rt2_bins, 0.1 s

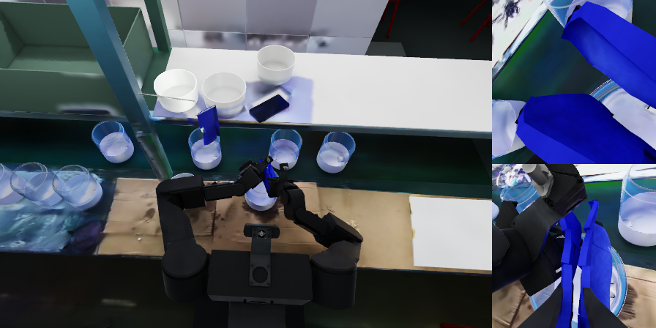R 414 -47 241, 70 44 -56, 34 -90 -29, 15. L 495 19 189, 69 -11 -72, -57 -69 -44, 12. Camera -146 40 1254, 53 2 -85, 5 -100 2

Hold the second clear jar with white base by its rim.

0 131 119 134 128 128 126 255 128 128 128 128 128 128 255
